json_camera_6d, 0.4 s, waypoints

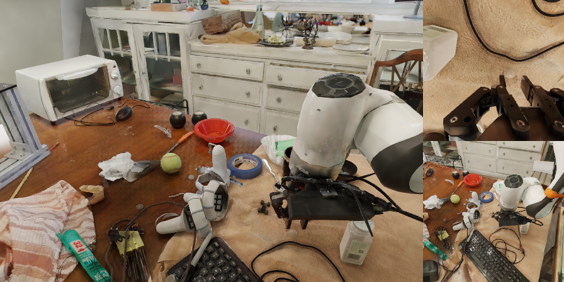R 190 184 611, 2 78 62, -100 0 3, 31. Camera 523, -2 -86 -51
{"arm": {"position": [0.190, 0.184, 0.611], "rotation": [-0.026, 0.624, -0.781, -1.000, -0.003, 0.031], "gripper": 0.031}}

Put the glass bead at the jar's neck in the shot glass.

{"arm": {"position": [0.189, 0.212, 0.631], "rotation": [-0.026, 0.623, -0.782, -0.999, -0.002, 0.032], "gripper": 0.030}}
